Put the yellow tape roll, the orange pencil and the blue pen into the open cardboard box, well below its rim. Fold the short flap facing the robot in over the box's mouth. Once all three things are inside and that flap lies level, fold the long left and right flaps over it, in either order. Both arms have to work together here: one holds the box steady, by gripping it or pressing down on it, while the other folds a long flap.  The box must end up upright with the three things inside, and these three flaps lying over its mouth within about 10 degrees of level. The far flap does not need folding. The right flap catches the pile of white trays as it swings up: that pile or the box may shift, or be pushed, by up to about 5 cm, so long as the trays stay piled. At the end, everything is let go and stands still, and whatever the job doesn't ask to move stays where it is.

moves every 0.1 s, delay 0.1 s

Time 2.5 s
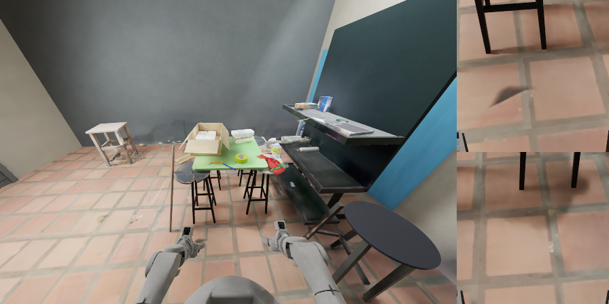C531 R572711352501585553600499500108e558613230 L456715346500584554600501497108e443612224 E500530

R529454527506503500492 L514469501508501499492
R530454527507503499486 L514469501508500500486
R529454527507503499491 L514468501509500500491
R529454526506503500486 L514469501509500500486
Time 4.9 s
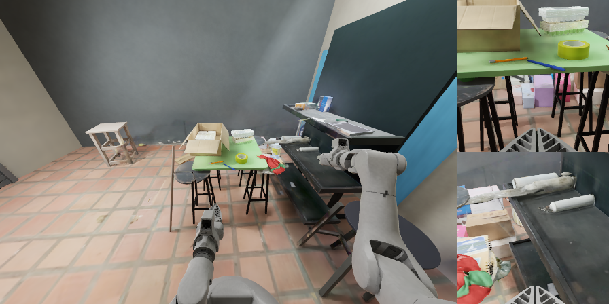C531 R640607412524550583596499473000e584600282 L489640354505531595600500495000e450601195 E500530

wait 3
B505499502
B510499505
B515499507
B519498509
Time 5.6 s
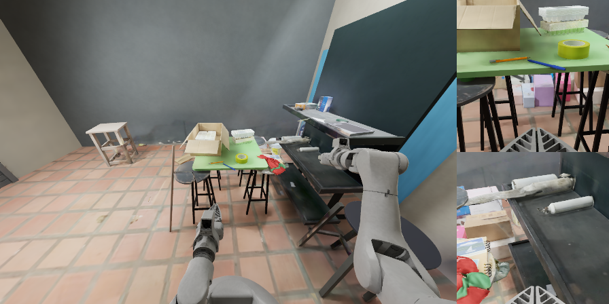C531 R641607412524549583596499473000e585600282 L489640353505531595600500495000e450601194 E500530

B521498510
B522498510
B522497510
B522497510
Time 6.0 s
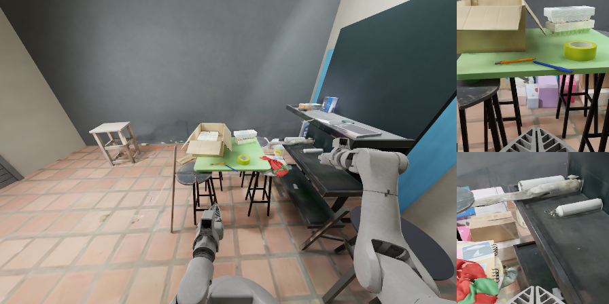C530 R636603414524550583596499473000e580596284 L484636355505531595600500495000e445597196 E500530

B522497510
B521497510
B521497510
B521497510
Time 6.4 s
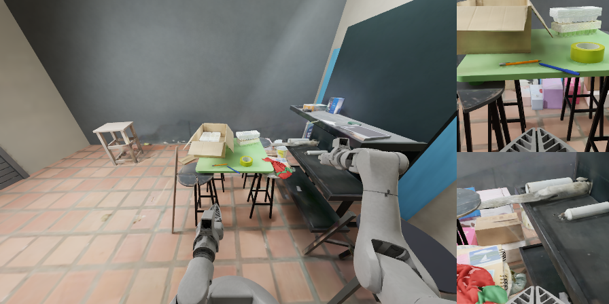C530 R635603411525550583596499472000e579597282 L484637354505531595600500494000e444598195 E500530

B522497510
B522497510
B522497510
B522497510
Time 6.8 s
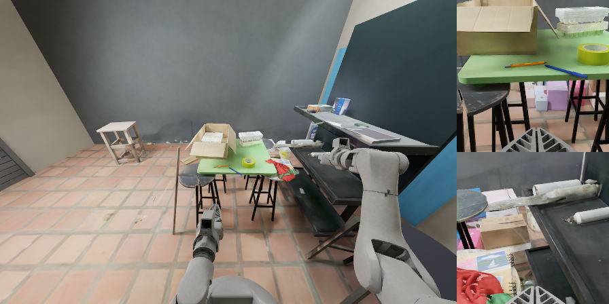C531 R638608410525550583596499472000e582601280 L486642352505531595600500494000e446602194 E500530

B522497510
B522497510
B522497510
B522497510
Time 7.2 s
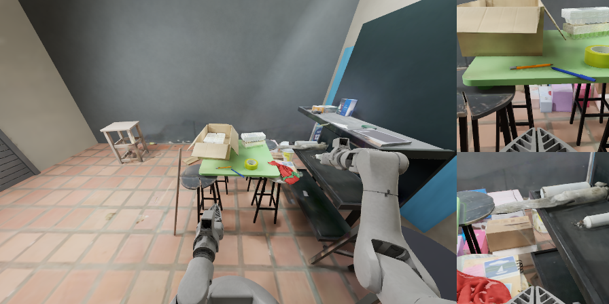C531 R636605412524550583596499473000e581598282 L485638354505531595600500495000e446599195 E500530

B522497510
B522497509
B522497510
B522497510
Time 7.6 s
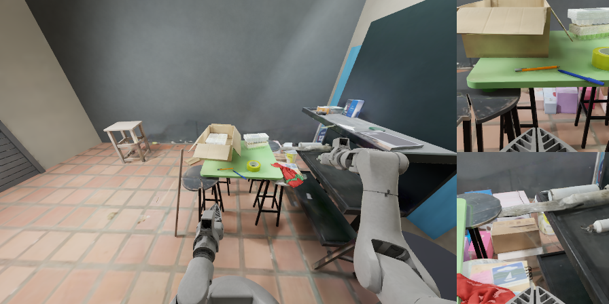C531 R634606408524550583596499472000e579599279 L483639350505531595600500495000e443600191 E500530

B522497510
B522497510
B522498510
B522498510
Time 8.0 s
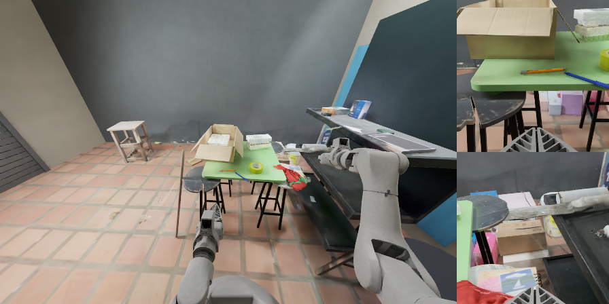C530 R642602415524550583596499472000e586595285 L490635357505531595600500495000e451596198 E500530

B522498510
B522498510
B522498510
B522499510
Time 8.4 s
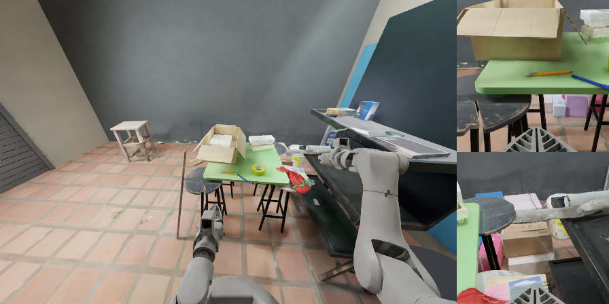C530 R634606412526550583596499471000e576599284 L481639357507531595600500493000e439600199 E500530

B522499510
B522499509
B522499510
B522499510
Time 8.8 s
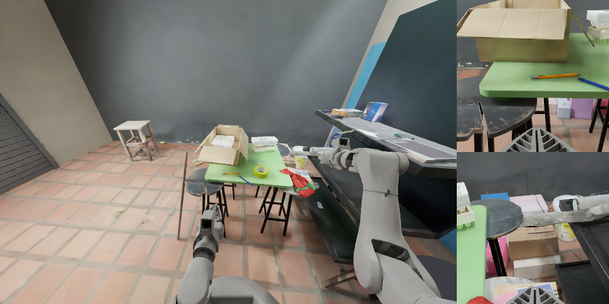C531 R637604411525550583596499472000e581597281 L485637354505531595600500494000e445598195 E500530

B522499510
B522500510
B522500510
B522500510
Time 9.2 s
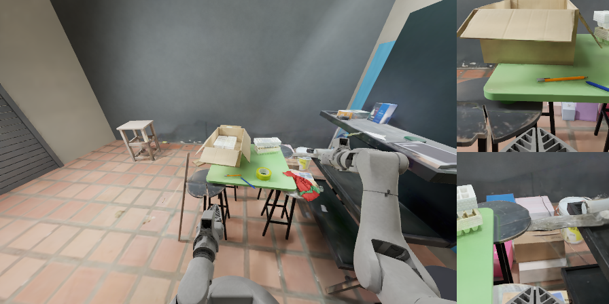C531 R638605411525550583596499471000e581598282 L486638355506531595600500494000e445599196 E500530

B522500510
B522499510
B522499510
B522499510
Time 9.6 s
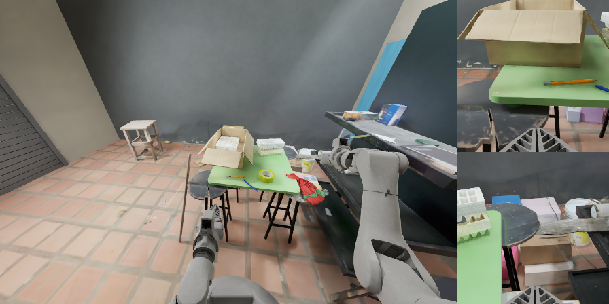C531 R635605413524550583596499472000e580598284 L484638355505531595600500495000e444599196 E500530

B522499510
B522500510
B522500510
B522500509
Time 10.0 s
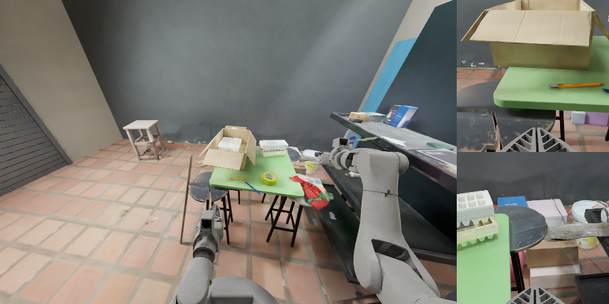C530 R638604411525550583596499472000e581597282 L486638354506531595600500494000e445598196 E500530

B522499510
B522499510
B522499510
B522499510
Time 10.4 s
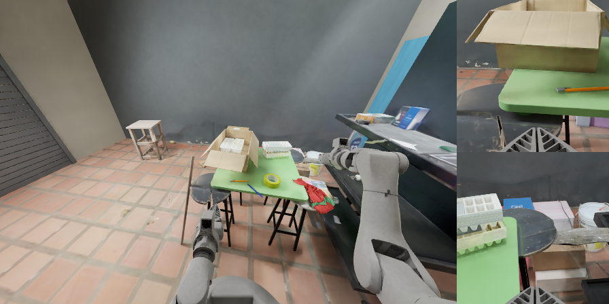C531 R636606415523550584597499474000e583599284 L486639354503531595600500497000e450600194 E500530

B523499510
B523499510
B523500510
B522500510
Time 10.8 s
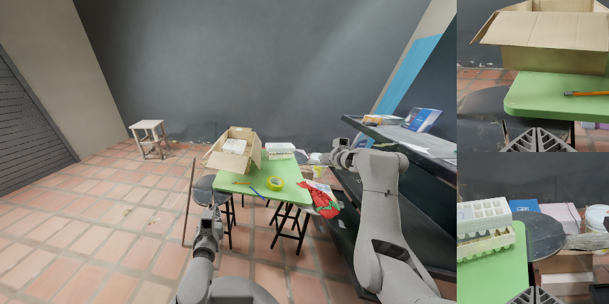C531 R638605409526550583596499471000e580599280 L485639353506531595600500493000e443599195 E500530

B522500510
B522499510
B522499510
B522499509
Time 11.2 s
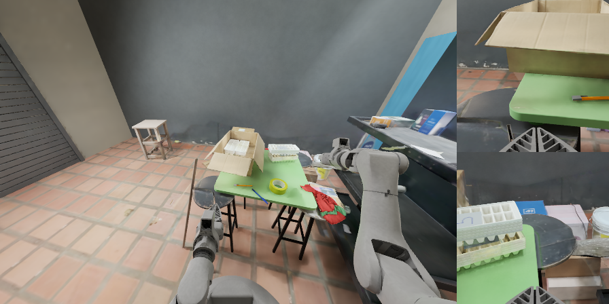C530 R636603411526550583596499471000e579596282 L484636355506531595600500493000e442597197 E500530

B522499510
B522499510
B522499510
B522499510
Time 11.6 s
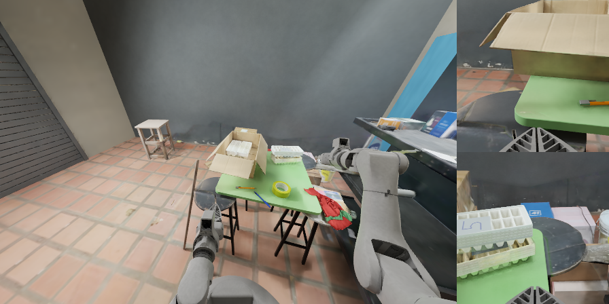C530 R637602413525550583596499472000e580595284 L485635356506531595600500494000e445596197 E500530

B523499510
B523500510
B523500510
B523500510
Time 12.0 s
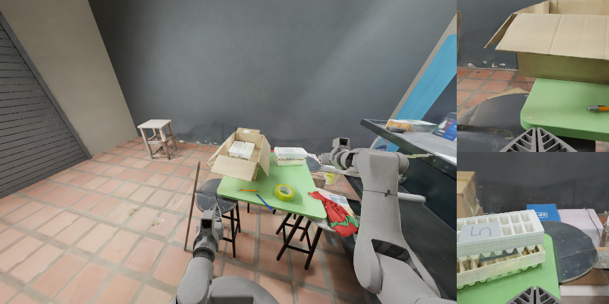C531 R636605412525550583596499472000e579599282 L484639355506531595600500494000e443599196 E500530

B522499510
B522499510
B522499510
B522499510
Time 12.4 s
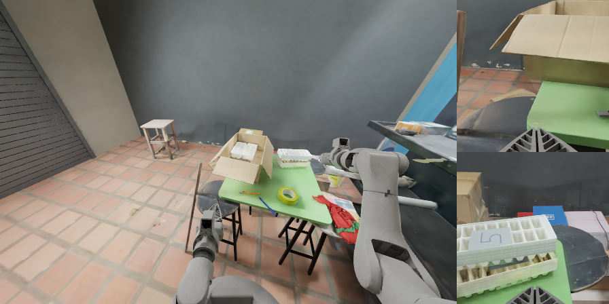C531 R635609411524550583596499473000e579603281 L483643352505531595600500495000e444604193 E500530

B522499509
B522499509
B522499510
B522499510
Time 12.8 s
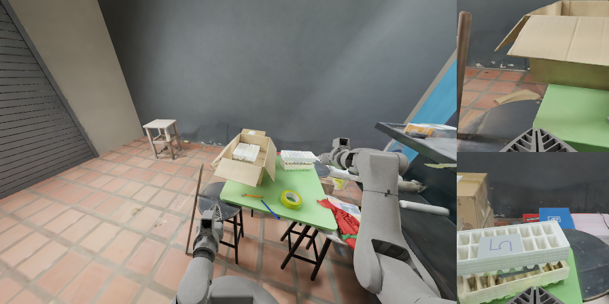C530 R636602414524550583596499473000e581595284 L485635355505531595600500495000e446596196 E500530

B522499510
B522499510
B523499510
B523499510
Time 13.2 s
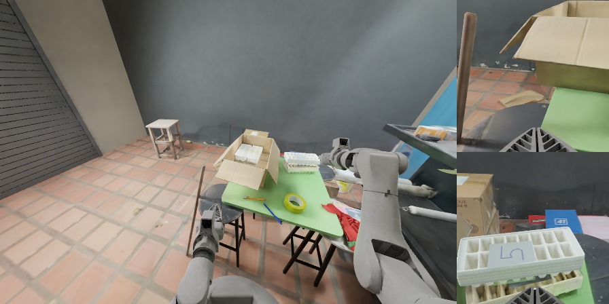C530 R636604411526550583596499471000e579597282 L484637355506531595600500493000e442598197 E500530

B523499510
B523499510
B522499510
B522499510
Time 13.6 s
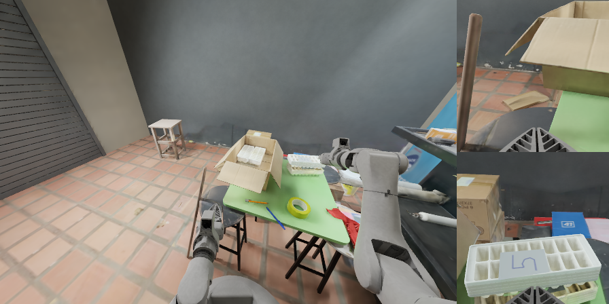C531 R637607414525550583596499472000e581600284 L485640356505531595600500494000e445601197 E500530

B522499510
B522499510
B522499510
B522499510
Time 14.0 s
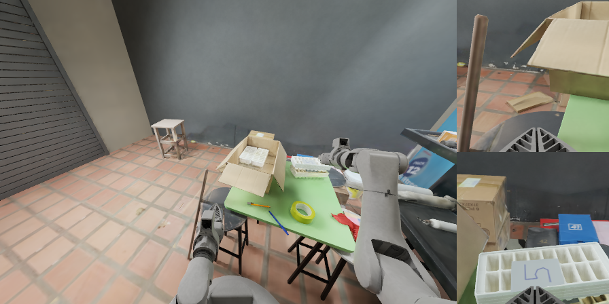C530 R637605413524550583596499473000e582598283 L486638354505531595600500495000e447599195 E500530

B522499510
B523499510
B523499510
B523499510
